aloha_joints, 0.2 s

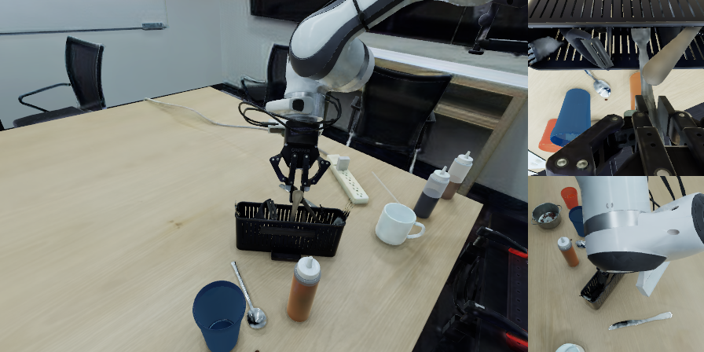R joints 5 37 4 -98 29 116 -135, 577 197 175, -30 44 -85, -82 -57 0, 17. Camera 367 607 546, 48 -66 -58, -78 -62 5
[0.085, 0.644, 0.075, -1.715, 0.513, 2.024, -2.353, 0.20]

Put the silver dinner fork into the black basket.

[0.083, 0.661, 0.078, -1.696, 0.515, 2.022, -2.356, 0.00]
